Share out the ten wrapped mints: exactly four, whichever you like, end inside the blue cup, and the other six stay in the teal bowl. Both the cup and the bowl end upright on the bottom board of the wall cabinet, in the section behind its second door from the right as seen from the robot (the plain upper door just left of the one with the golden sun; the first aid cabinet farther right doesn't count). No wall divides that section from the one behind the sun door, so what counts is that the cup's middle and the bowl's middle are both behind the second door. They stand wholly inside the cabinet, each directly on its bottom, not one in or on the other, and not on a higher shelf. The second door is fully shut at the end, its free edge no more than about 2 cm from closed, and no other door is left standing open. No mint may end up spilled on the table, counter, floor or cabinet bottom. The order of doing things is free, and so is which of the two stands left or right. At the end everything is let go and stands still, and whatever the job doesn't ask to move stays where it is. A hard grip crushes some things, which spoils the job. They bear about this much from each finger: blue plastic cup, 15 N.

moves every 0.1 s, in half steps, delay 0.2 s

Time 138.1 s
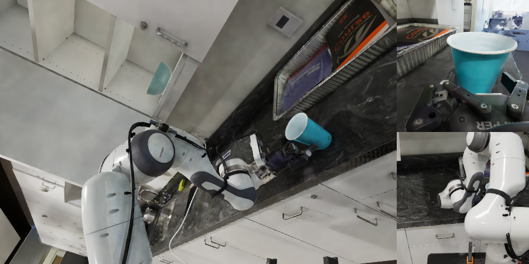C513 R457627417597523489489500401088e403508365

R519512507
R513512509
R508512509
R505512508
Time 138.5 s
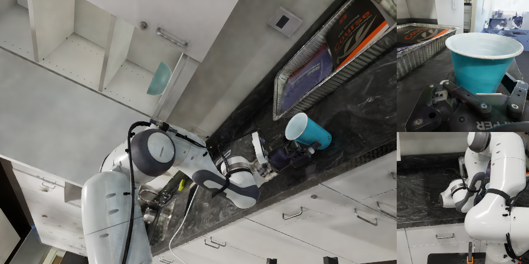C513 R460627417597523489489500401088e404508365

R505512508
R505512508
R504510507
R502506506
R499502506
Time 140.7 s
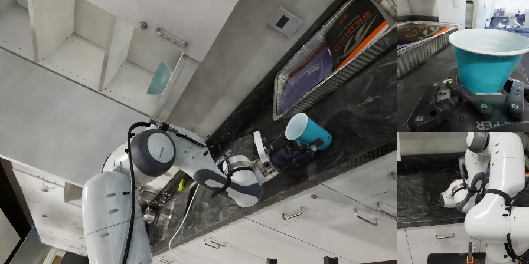C513 R461629418596525490490500401080e404509365

R498470497
R500458496
R498446494
R496430493500496500500
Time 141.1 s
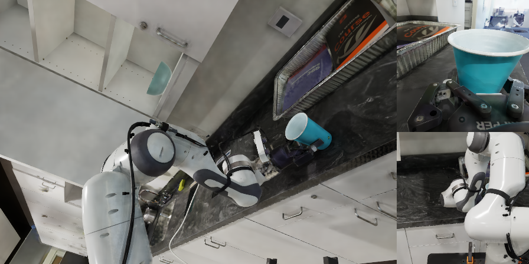C513 R461629418596525489489500401080e404508365

R494420490500494500500
R490394488498486501500
R487374487498480501500
R480350491499474503500
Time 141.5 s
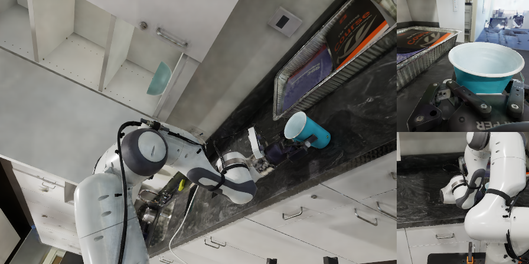C513 R461621419597523490489500401080e402503363

R477334493499470503500
R469326500499464503500
R465324505499462503500
R459328510498460501500
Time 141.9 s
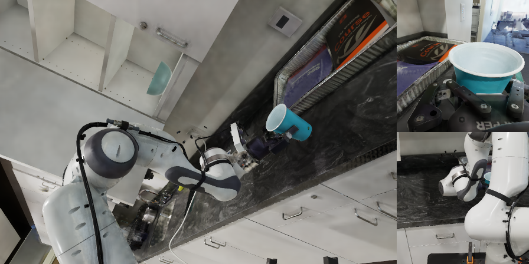C513 R459603422597524498498501400080e397489355

R455334514497460499500
R451338519496460498500
R447342521496460498500
R448344523496460498500
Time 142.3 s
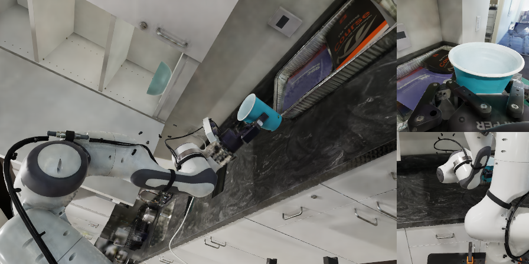C513 R453580427596525514514502401080e387472340

R450344522498460497500
R452346521497460495500
R452348521497462495500
R452352521496462493500
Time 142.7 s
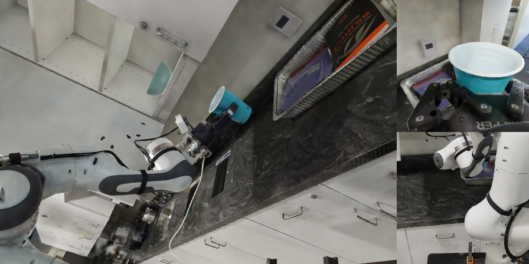C513 R446558435591526531532502405080e376464325

R453354520496464493500
R457356522497466495500
R460358527497466495500
R464360532496470498500
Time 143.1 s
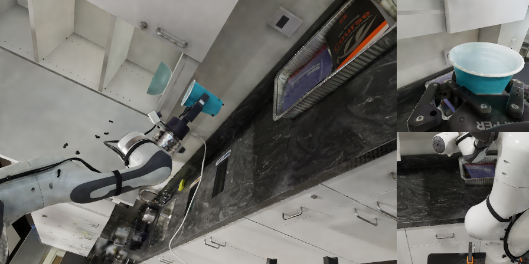C513 R437535442584525548549502413080e366460313

R465362539496472498500
R467364545496474498500
R470366550496476498500
R473372555496478498500
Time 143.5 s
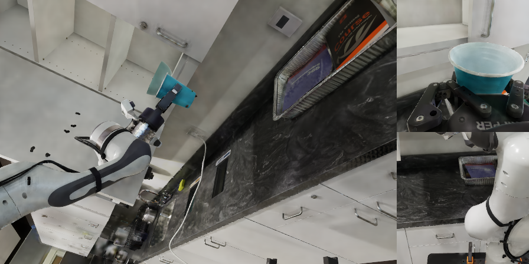C513 R430513449576524560562502421080e361459305

R476374560496480498500
R480392558496482498500
R483408556496484500500
R493450542496488500500
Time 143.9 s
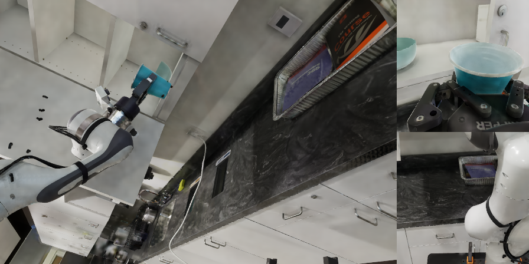C513 R425492457570523568569501428080e360459304

R501484528496492500500
R506506517496494500500
R506516510496496500500
R507514507
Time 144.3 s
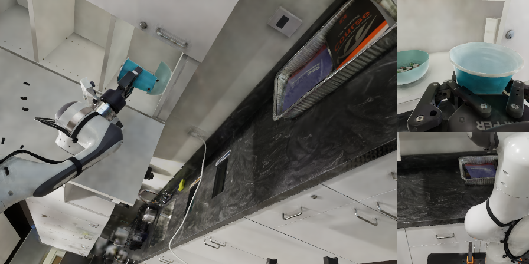C513 R423481462567523571573501431080e362459305

R506512506
R505508504
R504504502
hold
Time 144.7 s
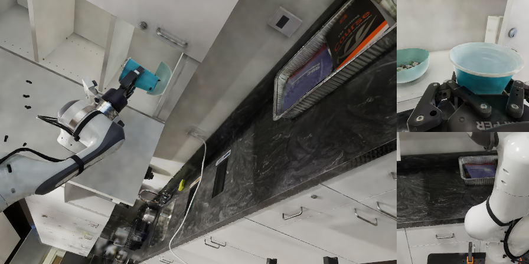C513 R424482463566524571573501432080e363459306

hold
hold
hold
R511502521
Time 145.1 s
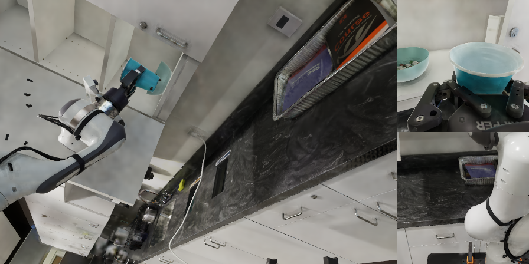C513 R424483464565524572574500433080e364459307

R525504543
R538506568
R549508585
R555506595
R559504597
R559502600
